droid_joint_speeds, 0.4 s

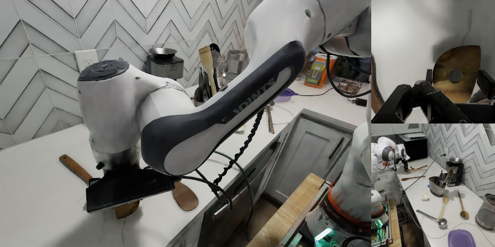R joints 27 19 33 -107 -20 126 85, 359 526 44, 8 1 -100, 28 96 3, 60. Camera 59 598 465, 65 -54 -54, -61 -79 5

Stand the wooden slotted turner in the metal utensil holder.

[0.00, 0.00, 0.00, 0.00, -0.01, 0.00, 0.01, 0.76]
